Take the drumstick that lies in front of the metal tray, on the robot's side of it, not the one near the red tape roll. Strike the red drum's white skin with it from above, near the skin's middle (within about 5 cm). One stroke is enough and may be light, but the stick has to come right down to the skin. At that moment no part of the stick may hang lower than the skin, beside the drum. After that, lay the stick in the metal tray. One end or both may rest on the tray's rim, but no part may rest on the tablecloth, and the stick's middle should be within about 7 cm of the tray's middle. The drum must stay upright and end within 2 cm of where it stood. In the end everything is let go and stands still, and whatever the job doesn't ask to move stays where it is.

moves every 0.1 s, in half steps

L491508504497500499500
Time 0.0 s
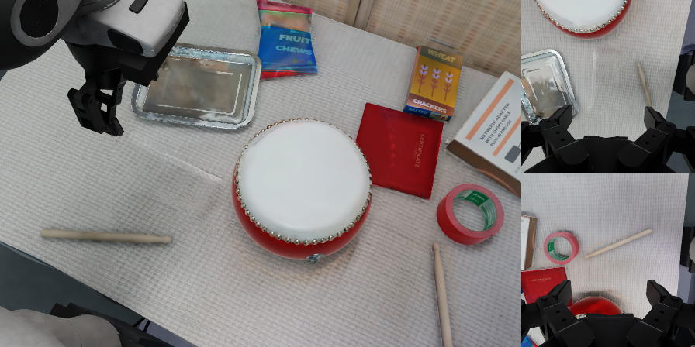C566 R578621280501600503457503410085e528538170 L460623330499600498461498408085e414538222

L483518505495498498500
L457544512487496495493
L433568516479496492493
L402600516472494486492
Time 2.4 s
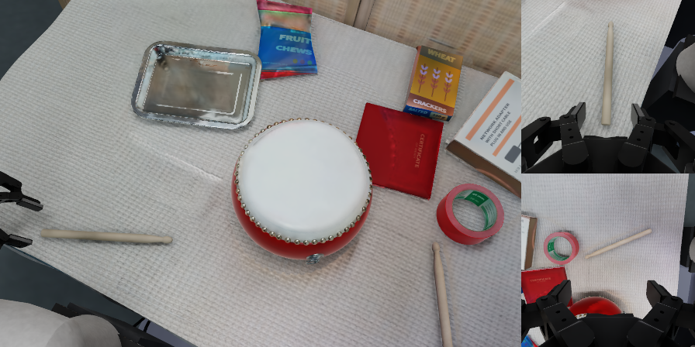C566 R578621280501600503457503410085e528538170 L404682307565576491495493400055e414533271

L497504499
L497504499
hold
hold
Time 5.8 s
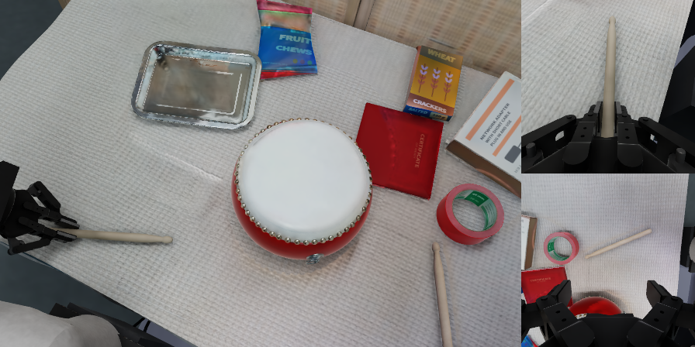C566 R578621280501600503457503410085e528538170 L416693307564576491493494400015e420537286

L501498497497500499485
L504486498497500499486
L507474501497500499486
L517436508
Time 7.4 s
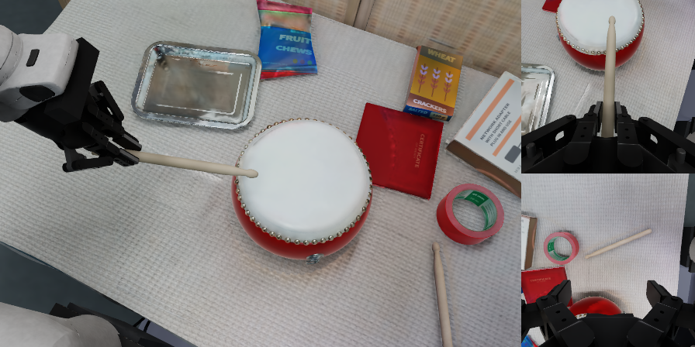C566 R578621280501600503457503410085e528538170 L459639321548588495492499400015e412544212

L644456526504498520490
L608472524502498514490
L579484523498498512490e527466549
L545494520496498506490e529472542
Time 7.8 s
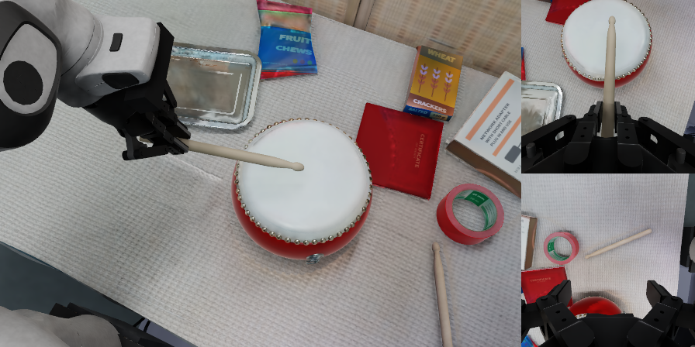C566 R578621280501600503457503410085e528538170 L474634322541591498491502400015e411542215

L524498516494496502490
L513498514494496501490
L507498512496496500490
L507496512
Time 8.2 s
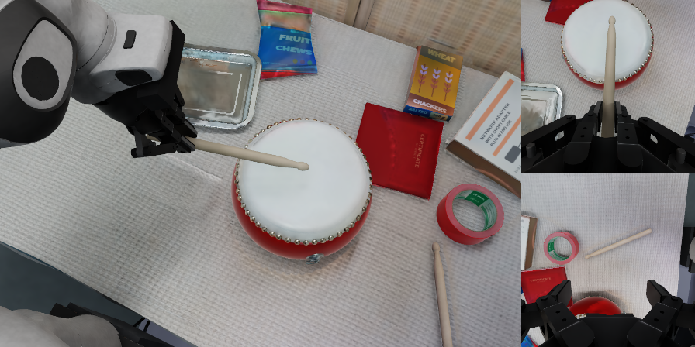C566 R578621280501600503457503410085e528538170 L476635323540592498491502400015e413540217

L507496510
L507496510
L505498507
L503500503
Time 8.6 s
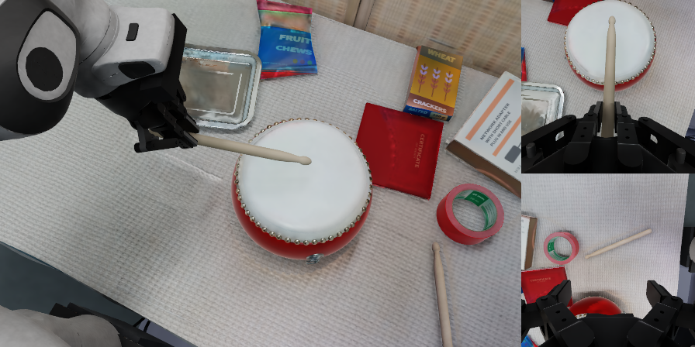C566 R578621280501600503457503410085e528538170 L477634325540592498493501400015e414540218

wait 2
L498498496
L498498496
L498498496
L498498496
L498498496
L498498496
L498498496
L498498496
L498498496
L498498496
L498498496
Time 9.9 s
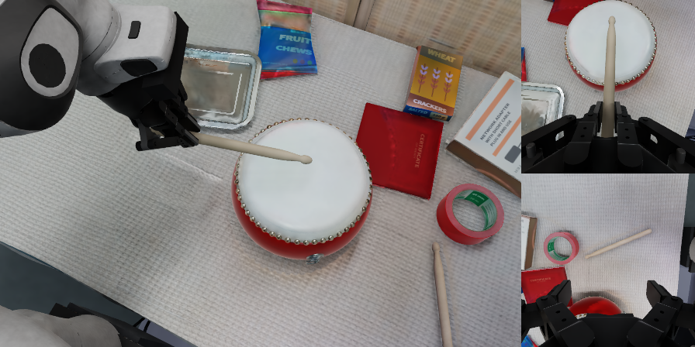C566 R578621280501600503457503410085e528538170 L477634325540592497493500400015e415539219

L498500496
L498502496
hold
hold
L499520503
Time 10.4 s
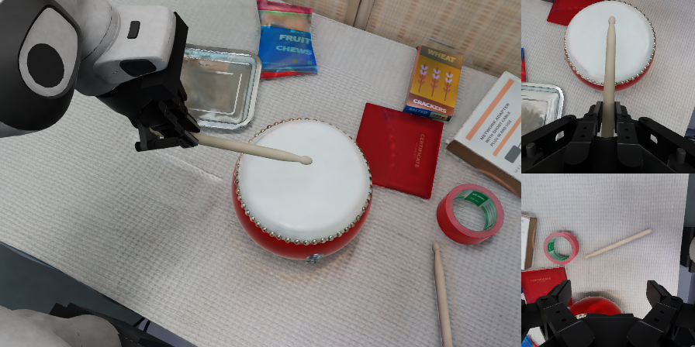C566 R578621280501600503457503410085e528538170 L477634324540592497493500400015e415539219

L499536509
L499564509
L502588514
L504598514
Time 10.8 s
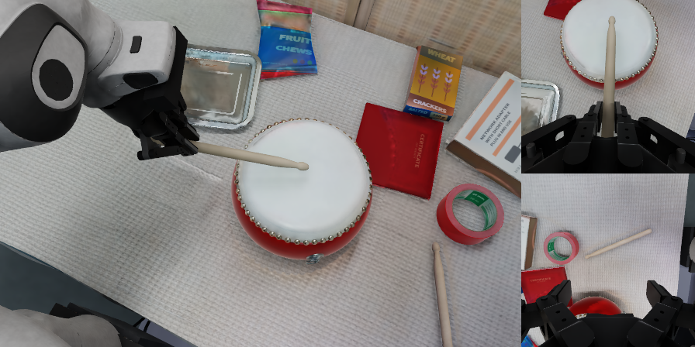C566 R578621280501600503457503410085e528538170 L476641324540592497494499400015e415538221

L505600513
L507572512
L506544515
L499500524502500490490
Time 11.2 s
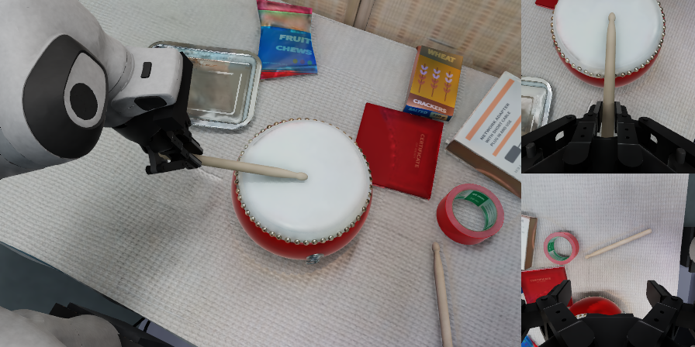C566 R578621280501600503457503410085e528538170 L476650324540591496495498400015e417535228

L492468532503496481490
L480462561506480473490
L470464582507468471490
L460488604509458475490
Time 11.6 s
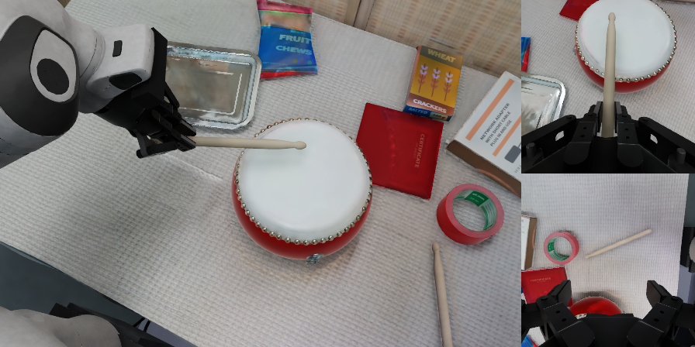C566 R578621280501600503457503410085e528538170 L473645331551586502507499400015e415535229

L452514623509450481490
L446556638505452487490e539464642
L444590648503454492490
L443622652502464499490
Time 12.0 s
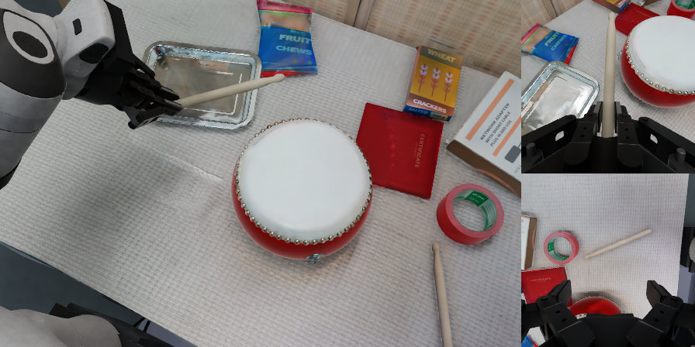C566 R578621280501600503457503410085e528538170 L466647347560578520533499405015e418532241

L441644653500472504490
L442660651498482510490
L441670651499488513490
L448666638500496515490
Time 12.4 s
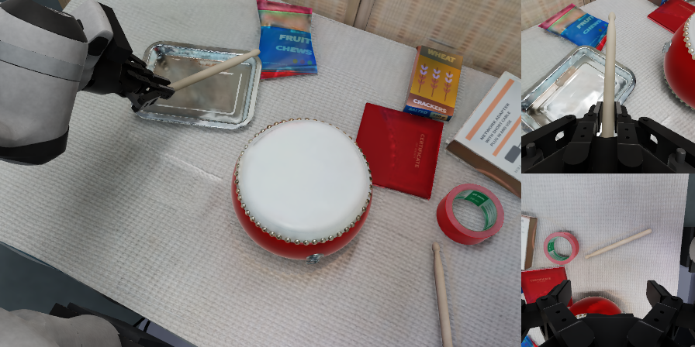C566 R578621280501600503457503410085e528538170 L459664365558577527545498411015e428532269

L455658624499500513490
L465630596500504511490
L470602573499504509490
L477570549501504506490
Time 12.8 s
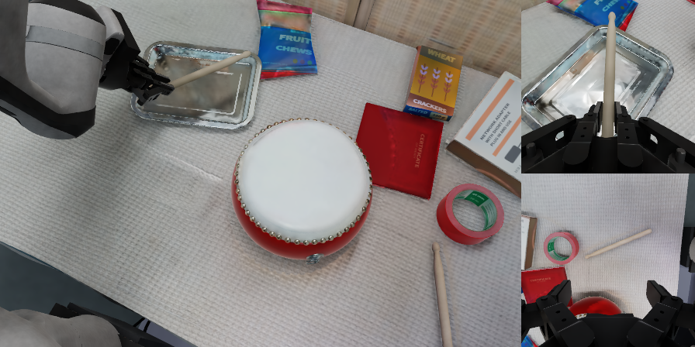C566 R578621280501600503457503410085e528538170 L455679377556579527546498411015e437539290

L483544531502504506490
L486528519502504506490
L489522511502504506490
L491520508502504506490
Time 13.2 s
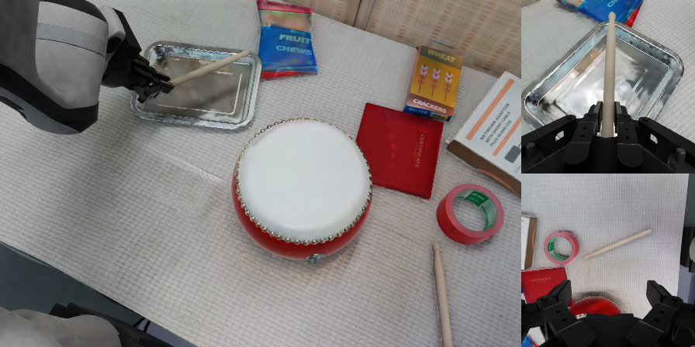C566 R578621280501600503457503410085e528538170 L455681379556579527545498411015e438541294

L490522507502504504490
L490520507
L493518505
L497510503
